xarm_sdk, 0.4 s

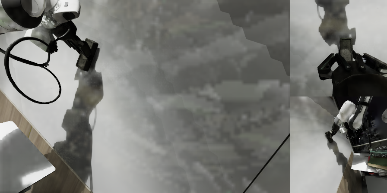R 566 72 433, 89 -4 -45, 5 100 -1, 50. Camera 100 -428 509, 92 36 -19, 40 -80 44
arm.set_servo_cartesian([566.0, 72.1, 433.0, -179.2, 63.2, 178.0])
arm.set_gripper_position(473)

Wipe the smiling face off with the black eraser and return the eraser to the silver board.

arm.set_servo_cartesian([558.3, 67.9, 427.8, -180.2, 63.4, 178.3])
arm.set_gripper_position(79)
